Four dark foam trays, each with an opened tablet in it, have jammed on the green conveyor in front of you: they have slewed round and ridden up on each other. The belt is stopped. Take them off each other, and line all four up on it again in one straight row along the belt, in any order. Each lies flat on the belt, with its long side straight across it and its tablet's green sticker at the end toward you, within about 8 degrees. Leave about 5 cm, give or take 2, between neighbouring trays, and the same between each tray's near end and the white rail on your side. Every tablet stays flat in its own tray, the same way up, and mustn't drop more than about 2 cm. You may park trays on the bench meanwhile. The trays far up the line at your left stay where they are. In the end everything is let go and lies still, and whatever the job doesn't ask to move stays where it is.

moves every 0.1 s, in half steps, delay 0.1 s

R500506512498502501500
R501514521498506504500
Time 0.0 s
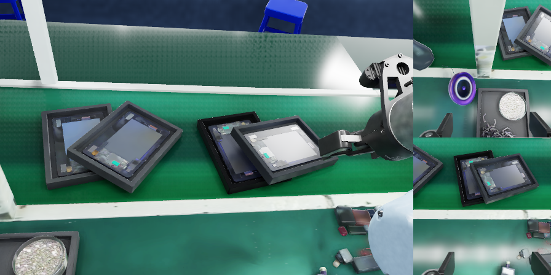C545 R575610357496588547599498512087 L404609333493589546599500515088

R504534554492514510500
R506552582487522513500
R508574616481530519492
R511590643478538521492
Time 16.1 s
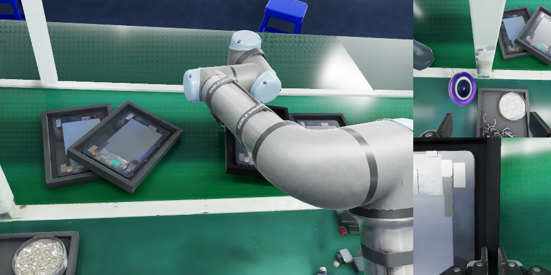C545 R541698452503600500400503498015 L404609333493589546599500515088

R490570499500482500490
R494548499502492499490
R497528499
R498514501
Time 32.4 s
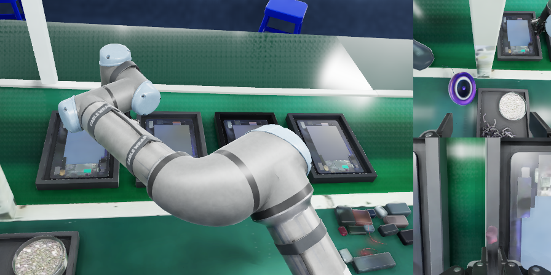C545 R458710441497600499401497487014 L404609333493589546599500515088

R496496498
R496496498
R499496498
R497496499
R497496499
R496494498500500500529
R496494498500500500529
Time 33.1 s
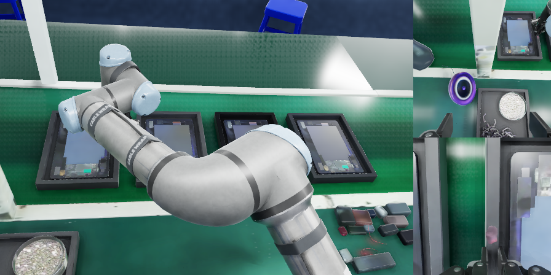C545 R458710441497600499401497487014 L404609333493589546599500515088

R499480498500500500529
R499468498502500499529
R505428497501500494522
R514388496502500492507
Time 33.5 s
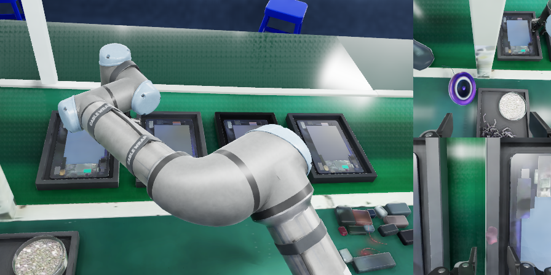C545 R458709441497600499401497487041 L404609333493589546599500515088

R543348489504500483510
R571324480505500475510
R603316471507500470517
R626314463508500464516
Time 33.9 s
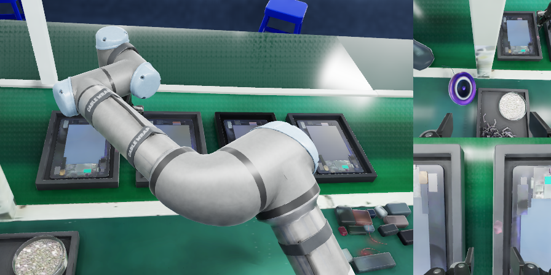C545 R463695440504600499401503487049 L404609333493589546599500515088

R646320458507500460521
R659330452508500457519
R664340451507500455521
R664348451507500455520
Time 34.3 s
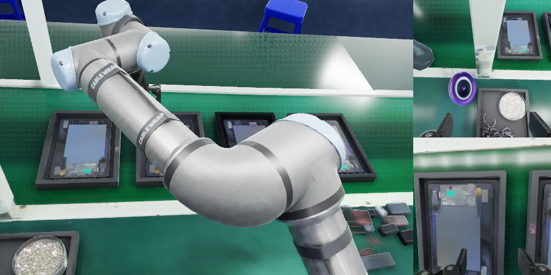C545 R479674436520598502403520487067 L404609333493589546599500515088

R642370458507500462515
R622390464505500468514
R588420474505500478507
R562442481502500484505
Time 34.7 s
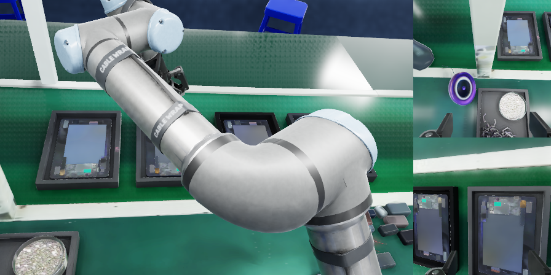C545 R496659431536593504407536488084 L404609333493589546599500515088

R538464489502500492500
R522476493
R512484497
R506488498
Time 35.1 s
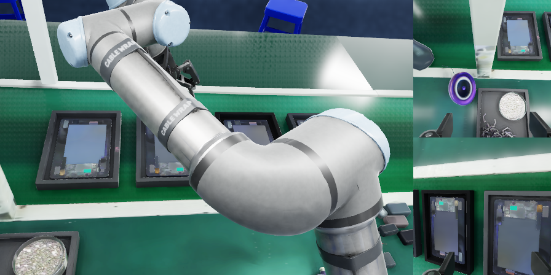C545 R502654429540591504409541488087 L404609333493589546599500515088

R503490498
R503492498
R502492499
R502494499
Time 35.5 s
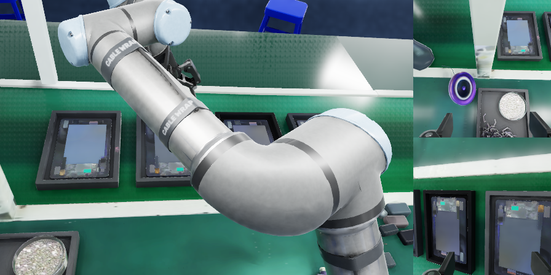C545 R502653429541591505409541488087 L404609333493589546599500515088

hold
hold
hold
hold
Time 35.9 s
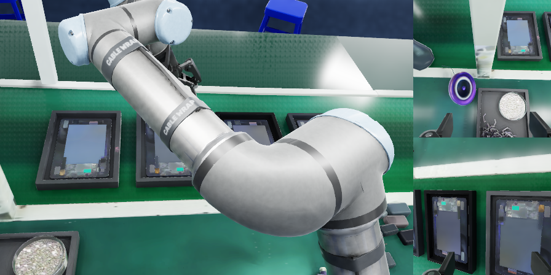C545 R503653429540591505409541488087 L404609333493589546599500515088

hold
hold
hold
hold
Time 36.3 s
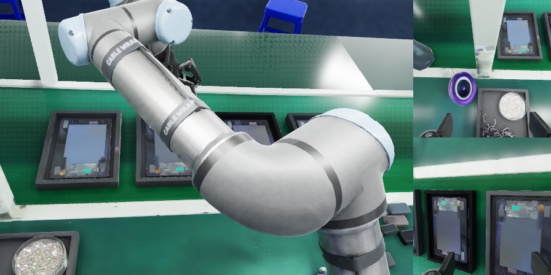C545 R503653429540591505409541488087 L404609333493589546599500515088

hold
hold
hold
hold
